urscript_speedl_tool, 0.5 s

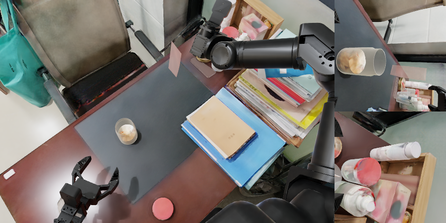R 197 779 652, 37 67 64, 87 0 -50, 77. L -204 862 206, 35 27 90, 93 0 -37, 94. Camera 965, 0 91 41, 100 0 0

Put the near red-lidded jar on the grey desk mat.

speedl(in_tool([0.011, -0.002, 0.071, -0.19, 0.03, 0.18]), a=5) # right
rq_move(49) # right
speedl(in_tool([0.000, 0.000, 0.000, 0.00, 0.00, 0.00]), a=5) # left
rq_move(0) # left
